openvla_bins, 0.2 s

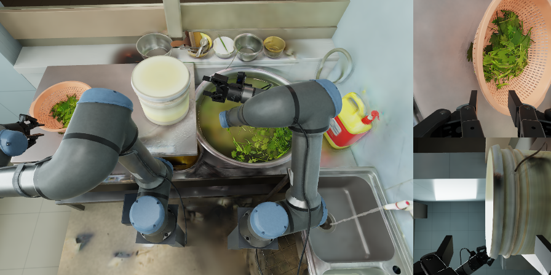R -17 -223 992, -96 -25 13, -1 48 88, 88. L -680 -32 947, 7 -15 99, 17 -97 -16, 36. Camera 1202, 1 -47 -88

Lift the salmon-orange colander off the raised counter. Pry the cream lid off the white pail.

129 127 127 130 129 130 255 119 134 130 129 130 120 106
